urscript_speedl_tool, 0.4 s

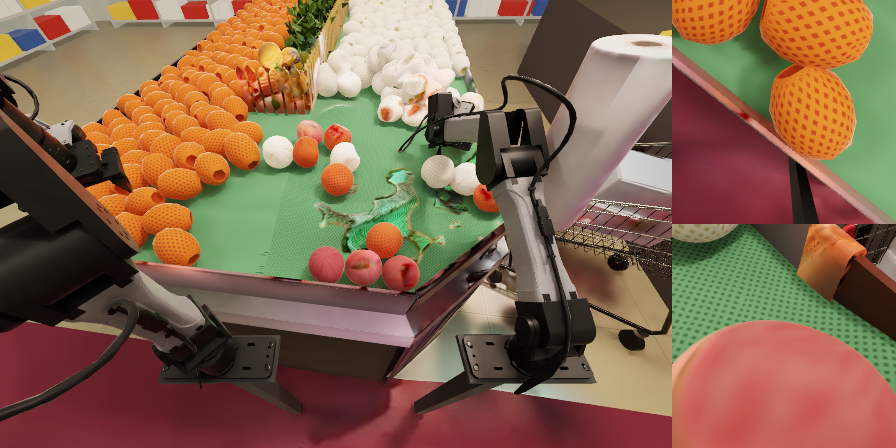R 381 515 776, 66 45 60, 72 -14 -68, 82. L -431 318 335, -13 96 26, 87 -1 49, 94. Camera 511, -3 78 63, 100 4 0

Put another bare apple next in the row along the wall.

speedl(in_tool([0.070, -0.009, -0.342, 0.53, -0.19, -0.16]), a=5) # right
rq_move(46) # right
speedl(in_tool([0.000, 0.000, 0.000, 0.00, 0.00, 0.00]), a=5) # left
rq_move(0) # left
